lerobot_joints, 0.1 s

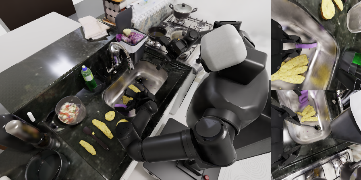R joints -33 -74 41 -131 -139 23 -80, 385 -282 62, 33 -9 -94, -27 -96 0, 92. L joints 123 150 78 -102 108 -26 80, 461 82 -92, 57 19 -80, 38 -93 5, 16. Camera 125 451 822, 33 -48 -81, -83 -56 -1
{"right_j1.pos": -32.7, "right_j2.pos": -74.0, "right_j3.pos": 40.9, "right_j4.pos": -130.5, "right_j5.pos": -139.0, "right_j6.pos": 22.9, "right_j7.pos": -79.7, "right_grip.pos": 99, "left_j1.pos": 122.7, "left_j2.pos": 150.4, "left_j3.pos": 78.4, "left_j4.pos": -101.5, "left_j5.pos": 107.9, "left_j6.pos": -26.3, "left_j7.pos": 79.9, "left_grip.pos": 17}

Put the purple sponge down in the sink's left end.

{"right_j1.pos": -32.7, "right_j2.pos": -74.0, "right_j3.pos": 40.9, "right_j4.pos": -130.5, "right_j5.pos": -139.0, "right_j6.pos": 22.9, "right_j7.pos": -79.7, "right_grip.pos": 100, "left_j1.pos": 121.7, "left_j2.pos": 150.7, "left_j3.pos": 76.8, "left_j4.pos": -101.0, "left_j5.pos": 108.8, "left_j6.pos": -26.9, "left_j7.pos": 78.8, "left_grip.pos": 56}
